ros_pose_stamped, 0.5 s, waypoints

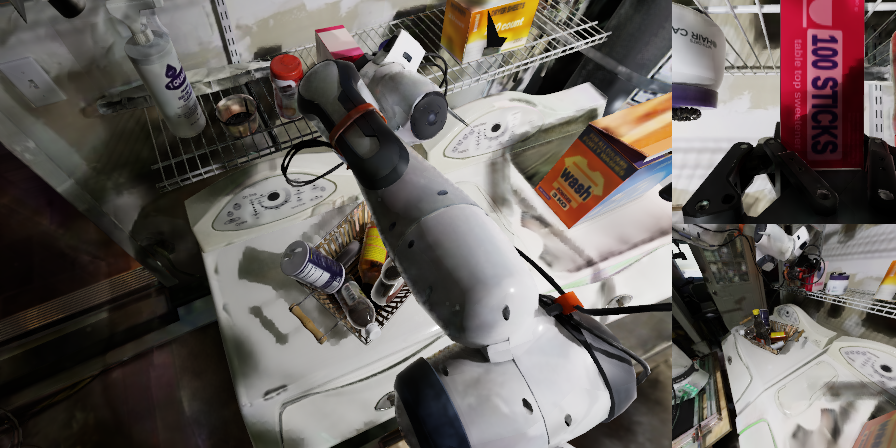R 807 -104 416, 93 -3 -37, 3 100 -1, 56. Camera 196 184 909, 45 -20 -87, -40 -91 0
pose: {position: {x: 0.8071, y: -0.1042, z: 0.4163}, orientation: {x: 0.009, y: 0.827, z: -0.009, w: 0.562}}
gripper: {position: 0.0561}

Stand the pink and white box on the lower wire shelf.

pose: {position: {x: 0.8049, y: -0.1028, z: 0.4156}, orientation: {x: 0.012, y: 0.830, z: -0.011, w: 0.557}}
gripper: {position: 0.0831}
